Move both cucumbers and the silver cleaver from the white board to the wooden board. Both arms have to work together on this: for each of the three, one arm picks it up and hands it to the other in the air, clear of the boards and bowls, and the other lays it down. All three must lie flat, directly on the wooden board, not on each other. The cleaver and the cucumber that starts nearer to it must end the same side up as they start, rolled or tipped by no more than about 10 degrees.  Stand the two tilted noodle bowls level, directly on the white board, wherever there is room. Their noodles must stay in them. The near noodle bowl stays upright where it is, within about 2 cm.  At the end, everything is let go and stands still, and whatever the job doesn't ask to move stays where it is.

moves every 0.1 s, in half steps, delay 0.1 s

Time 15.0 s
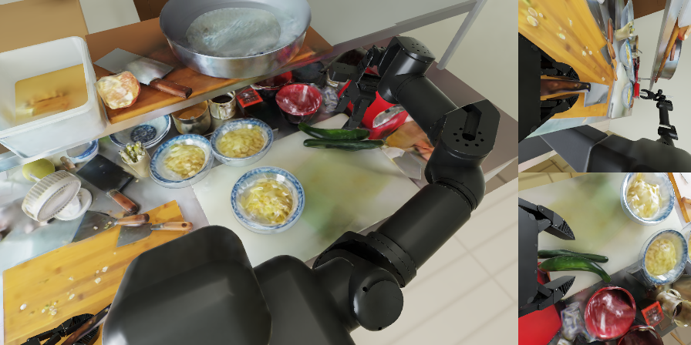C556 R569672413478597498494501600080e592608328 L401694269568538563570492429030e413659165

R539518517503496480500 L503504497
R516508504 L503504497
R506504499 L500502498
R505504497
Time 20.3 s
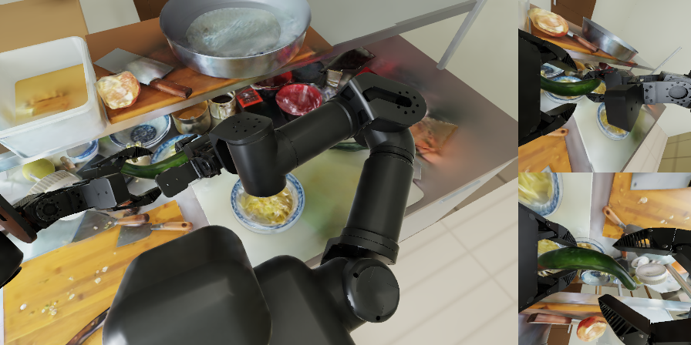C556 R453648360448572545454431556053e558598345 L443634341549554568524567429073e365595229

R497490503
R499496504500500500464
R500496502500500500479
R500500500500500500490 L500500500
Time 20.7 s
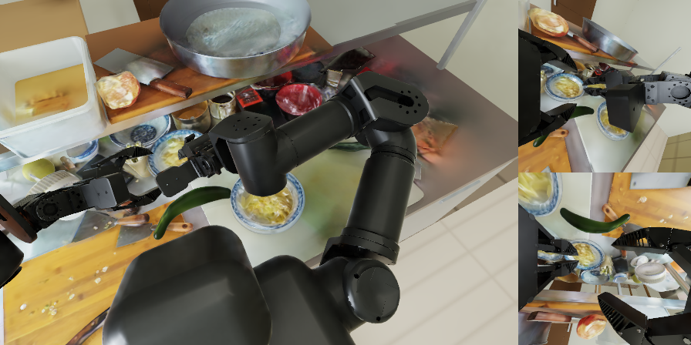C556 R452647360447572546454431556005e558597345 L443634342549554568525567430073e365595229

R500500500
hold
hold
hold
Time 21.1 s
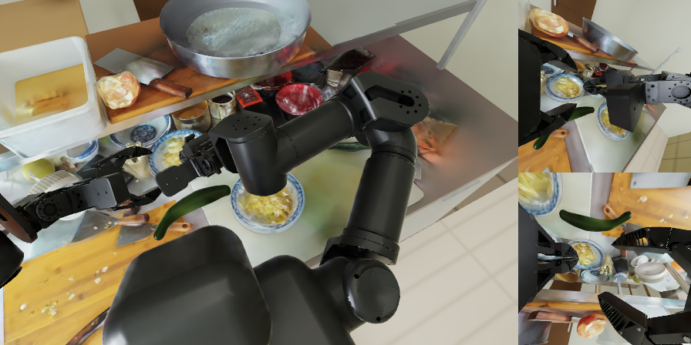C556 R452647360447572546454431556000e559597345 L443634342549554569525567430073e365595229

hold
hold
R506522501487504495517 L483504492494490490500
R513546499474506488517 L469508485490480479500
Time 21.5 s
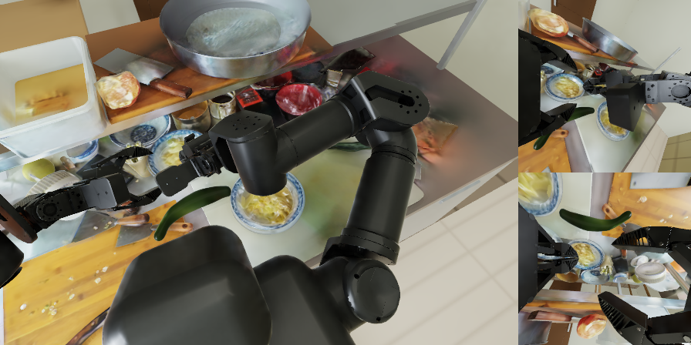C556 R453647360448573545454432557001e558597345 L442634341549554569526566430073e365596228

R516568500463510481537 L454512477486472470500
R517576498457512480528 L449514472483470467500
R513576497455512479538 L452514475484474470500
R511574496455512479526e470500505 L462510479489478475500
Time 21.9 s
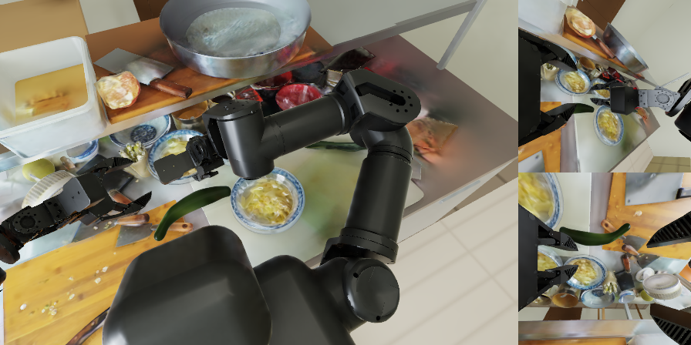C556 R456660359460588527451455575036e556598346 L434636337546551573552551431073e363602219

R506570493458512478532e461498507 L478508487493486486500
R505560497458512478522 L495504495497496497500
R499552494463510483524
R501548496469510485516
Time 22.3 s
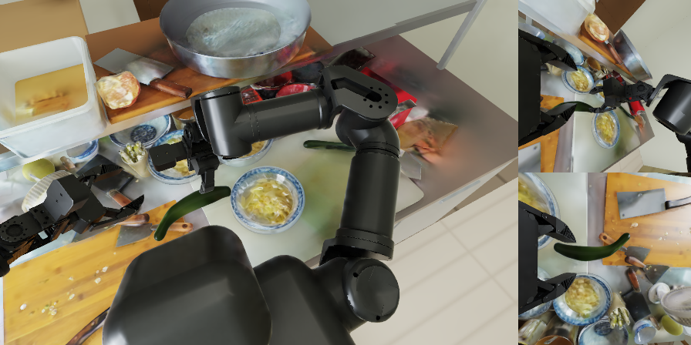C556 R457673358475597501453487587071e549599348 L430637335545550574561544434073e363605214

R501528494481506492510
R500512498495502497500
R500504498
hold
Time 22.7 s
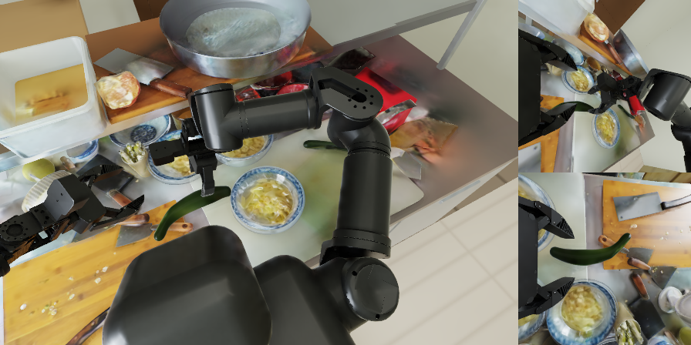C556 R457677357480598491456499590084e545601349 L430637335545550574561544434073e363605214

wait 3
R495526497500500500494
R491552496500502498494
R492560492499502498493
R494554492499502498495
R495548495
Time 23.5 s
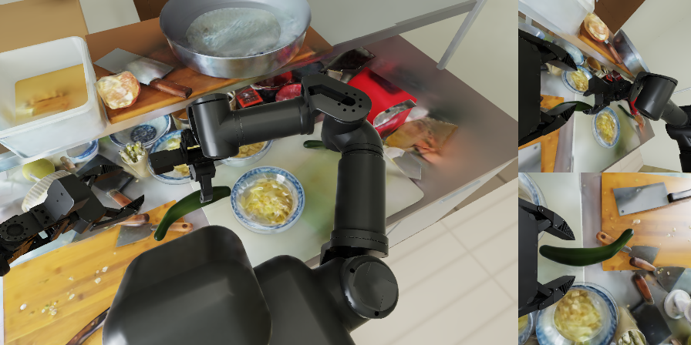C556 R455686357481598492457499590078e542606350 L430637335545550574561544434073e363605214

R494544492
R493544494
R493544494
R497528497500500500460
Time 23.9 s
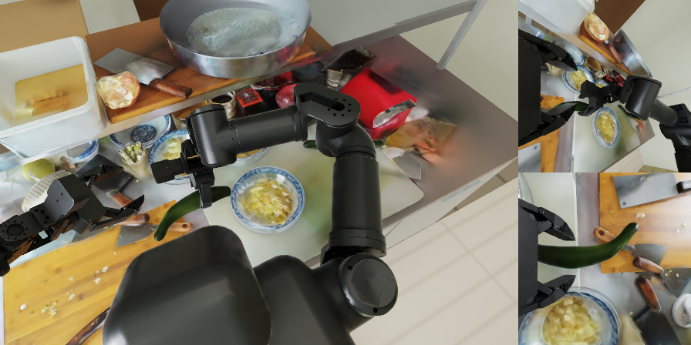C556 R454695356481598492457499590076e540610350 L430637335545550574561544434073e363605214

R500510498500500500460
R500500502500500500460
R500500500500500500460
R500500500500500500460
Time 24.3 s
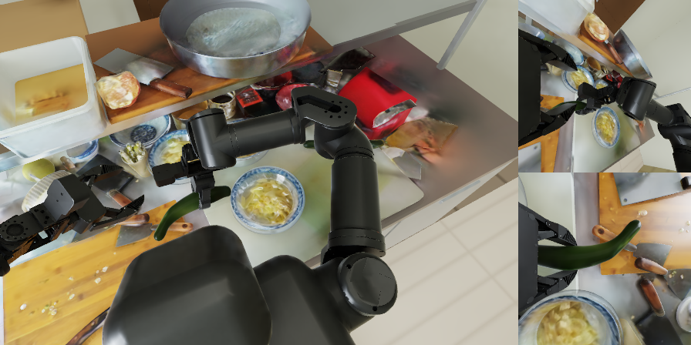C556 R454697355481598491457500590054e539612350 L430637335545550574561544434073e363605214

R500500500500500500460
R500474500
R500450500
R497428503503500503490
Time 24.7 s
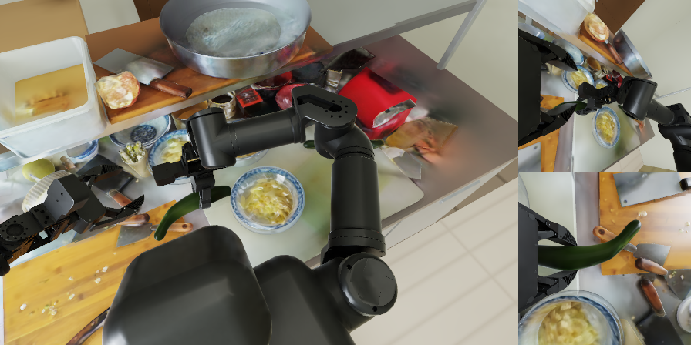C556 R454695355482598491457500590054e540611350 L430637335545550574561544434073e363605214

R495422505507500506490
R498406508518498512490
R501390513528496519490
R497376512536496523490
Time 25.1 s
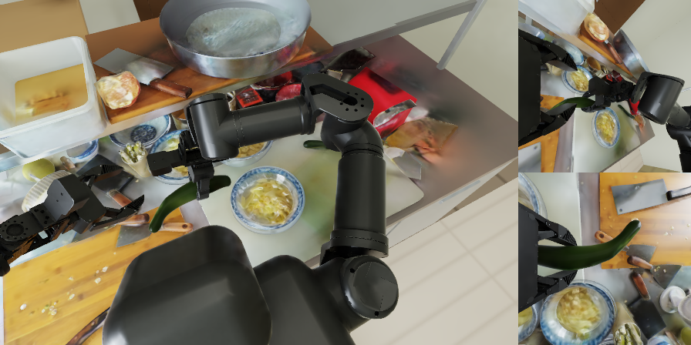C556 R455680357477597499457490590054e543604349 L430637335545550574561544434073e363605214

R492374508536496523490
R460392487530496521490
R435410471527498518490
R426444456516496512490e434460491
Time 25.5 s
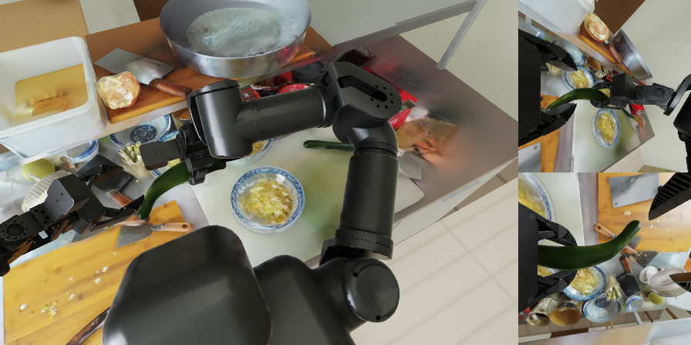C556 R450658357463591521460464584054e547597347 L430637335545550574561544434073e363605214

R433466462509498506490e439456488
R463478489505502503490
R488488499
R499492504
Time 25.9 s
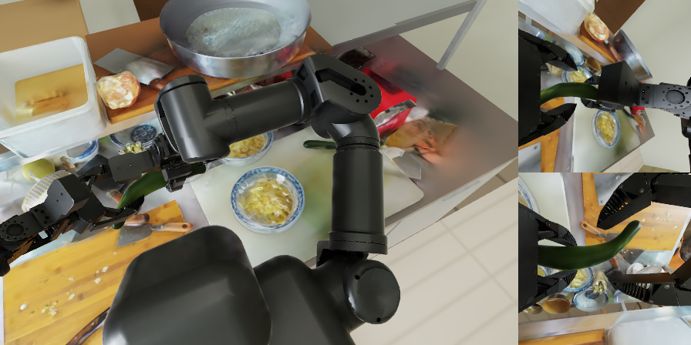C556 R440653351460588525460458582054e537592346 L430637335545550574561544434073e363605214

R498492501
R498492501
R498494501
R500496502
